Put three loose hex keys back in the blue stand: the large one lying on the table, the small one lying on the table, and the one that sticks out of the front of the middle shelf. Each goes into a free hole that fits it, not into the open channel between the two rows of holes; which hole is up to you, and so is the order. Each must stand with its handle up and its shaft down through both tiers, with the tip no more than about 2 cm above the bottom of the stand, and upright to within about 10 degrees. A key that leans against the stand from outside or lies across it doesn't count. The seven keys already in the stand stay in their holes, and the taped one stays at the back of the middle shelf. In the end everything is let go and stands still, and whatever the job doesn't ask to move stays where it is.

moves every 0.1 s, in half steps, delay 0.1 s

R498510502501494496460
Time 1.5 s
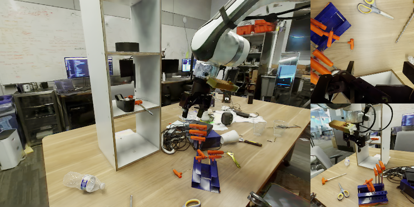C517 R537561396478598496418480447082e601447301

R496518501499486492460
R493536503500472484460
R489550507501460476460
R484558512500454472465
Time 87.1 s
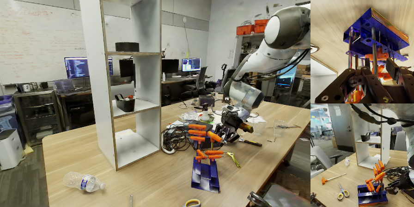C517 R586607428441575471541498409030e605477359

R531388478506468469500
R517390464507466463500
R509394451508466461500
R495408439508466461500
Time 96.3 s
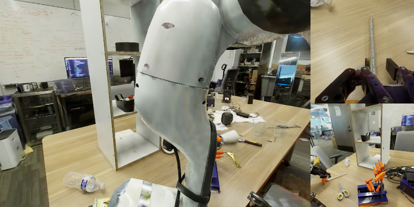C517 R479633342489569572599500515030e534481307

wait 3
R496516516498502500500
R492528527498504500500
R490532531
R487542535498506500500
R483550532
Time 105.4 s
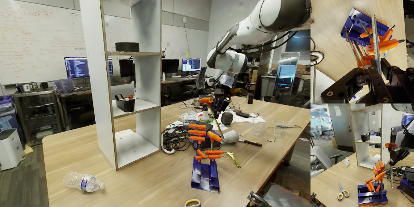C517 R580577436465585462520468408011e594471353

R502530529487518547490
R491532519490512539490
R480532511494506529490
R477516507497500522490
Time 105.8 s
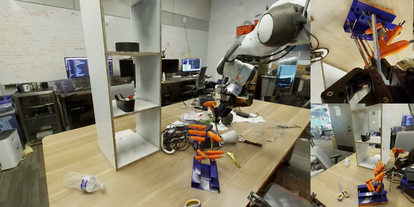C517 R581585438447576462516465408011e599478359

R473508502500498516490
R476502501502496514490
R480502501502496512490
R484504502505498511490
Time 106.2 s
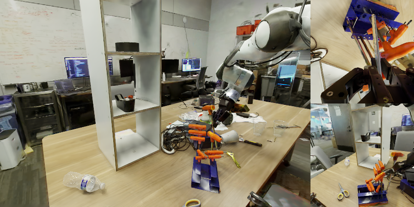C517 R578589438446574461517464408011e599480361

R486502502505498511490
R486502502505498511490
R486502502505498511490
R484504502507498509490
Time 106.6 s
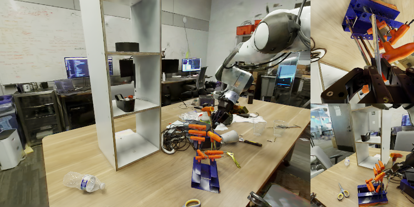C517 R577591437445573460517463409011e599481362

R484506502507498509490
R486502502507500509490
R488498500505500509490
R492494501505500509490
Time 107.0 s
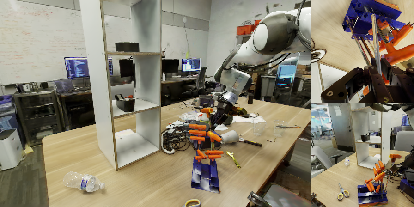C517 R576593437445573460517463409011e599482362

R493492503505498509490
R493490503507498509490
R493490503507498509490
R494492501505500507490
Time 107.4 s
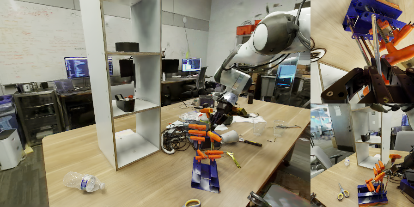C517 R575593437444573460519464408011e599482362

R498492500
R500494498
R502494498
R503494496
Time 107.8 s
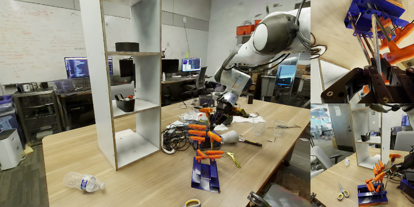C517 R575592437443572461519466408011e599482362

R503494496
R500494498
R500494498
hold
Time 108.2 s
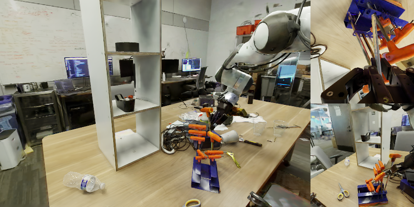C517 R575592437442572462519466408011e599481362

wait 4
R497506504
R497512508
R495514507
R495518507
R495518507
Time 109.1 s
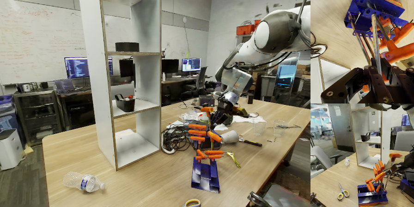C517 R575592437442572462519467408011e599481362

R495520507
R495518507
R495516507
R495514507
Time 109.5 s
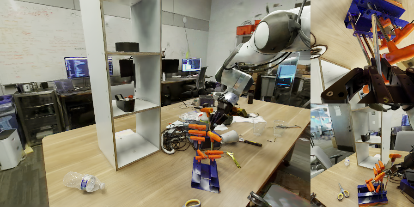C517 R575592437443573462519466408011e599481362

R495514507
R495512509
R497508510
R499504510
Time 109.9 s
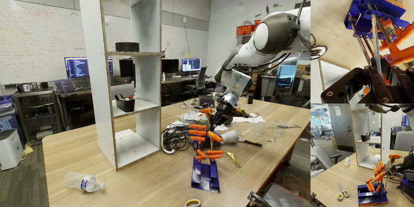C517 R575594437442572462519466408011e599482362

R501500508
R501498504
hold
R500496498
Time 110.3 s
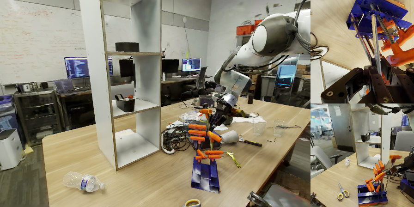C517 R574594438443573462519467408011e599483363

R501496496
R501498496
R501498496
R501498496
R501498496
R501498496
R501498496
R501498496
hold
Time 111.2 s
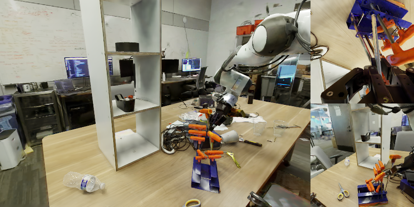C517 R574594438443572462519466408011e599483363

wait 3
R502500500
R502502500
R500504502
R500506502
R499506504
R499506506
R499506506
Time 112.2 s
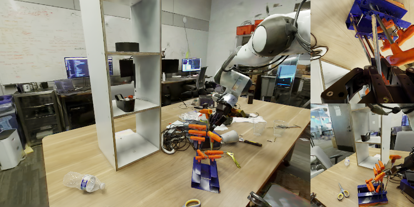C517 R574595438443572461519466408011e599483363

R497504508
R497504510
R497504510
R497504510
R497506510
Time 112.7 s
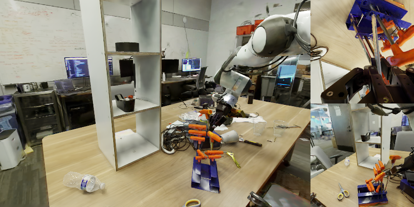C517 R574595438443572461519466408011e599484364

R497506510
R497506508
R497506506
R497506504
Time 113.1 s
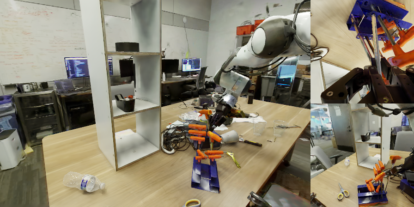C517 R574596439443572461519466408011e599484364

R497506504
R497506504
R497506504
R497506504
R497506504
R499504504
R500504502
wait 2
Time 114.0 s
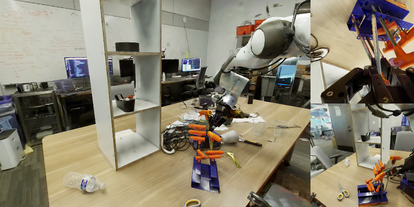C517 R574597439442572461519466408011e599485364

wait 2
R500500498
R501500494
R503504492504500501490
R504508488506500501490
R505514482510498501490
R505518477516498504490
R506518473520498505490
R506516469521500505490
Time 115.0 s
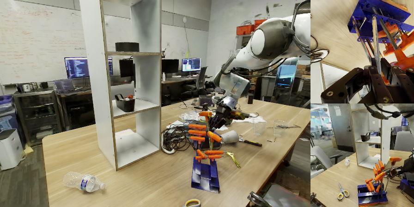C517 R575599438442573462520468407011e599485364

R506510469523500505490
R506506469524500503490
R505504468524500503490
R504502470524500503490
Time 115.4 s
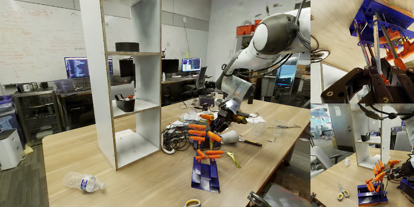C517 R575602435441574468520475405011e599482362

R504502470524498503490
R504502470524498503490
R504500472524498503490
R504500472524500503490
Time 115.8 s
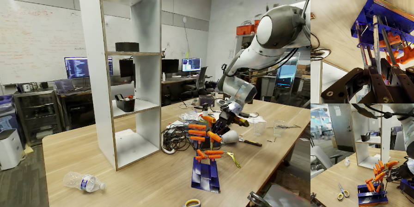C517 R576604433440576474521484404011e599478359

R504496472523500505490
R504494472523500505490
R503492476520500503490
R503490480514500502490
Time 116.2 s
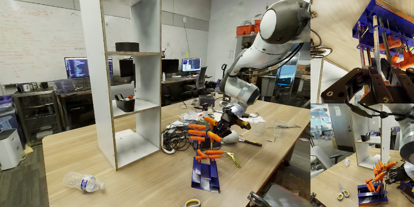C517 R576606431438576481521492403011e599475357

R502488484510498501490
R502488486508498501490
R502490486508498501490
R502490486506500501490
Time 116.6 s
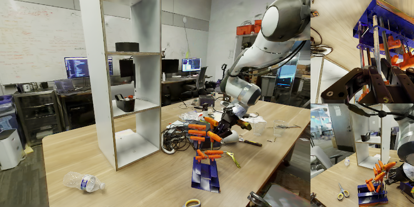C517 R576605431438577482522494403011e599474356

R502490486
R502492488
R499494492
R499498494
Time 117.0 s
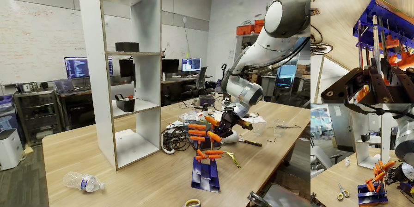C517 R577604430438577484521497402011e600472354

R499502496
R498504498
R498504498
R498504498
R498504498
R500504498
R500504498
R500504498
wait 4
R500504502500498498490
R498506502
R498506502
R500508502
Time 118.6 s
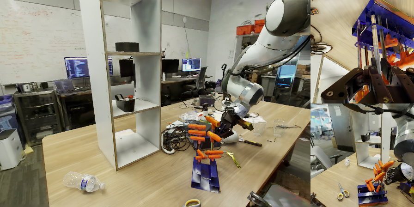C517 R577604429438577484521497402011e600472354

R499510504
R499510504
R499510506
R499510506
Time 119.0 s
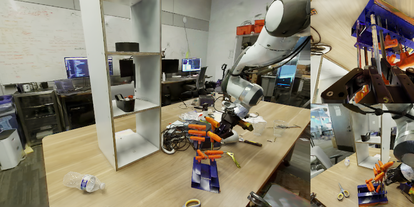C517 R577605428438577483521496402011e600472354

R501510506
R501510508
R501510508
R501512508
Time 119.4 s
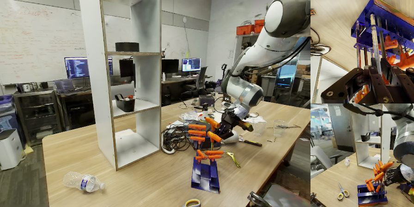C517 R576606428438577483521496402011e600472355

R501512510
R501512510
R501510510
R500508512
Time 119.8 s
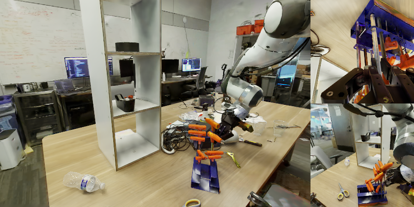C517 R577606428438577483521495402011e600473355

R500508512
R500506512
R500506512
R500504512
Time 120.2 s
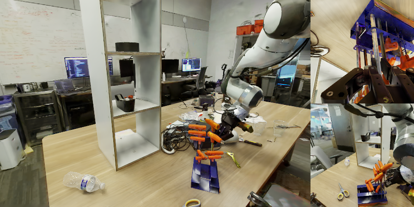C517 R576607428438577482522496403011e600473355

R502500512
R501498510
R503498510
R501498508
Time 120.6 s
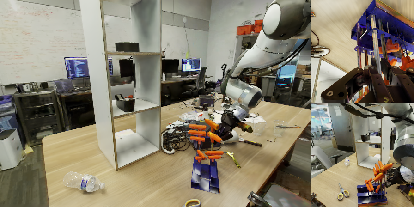C517 R576608428439577483522496403011e600473356

R501498506
R501498506
R501498504
R501498504
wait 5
R504504501498502500490
R506508501496502501490
R506514499
R506518499
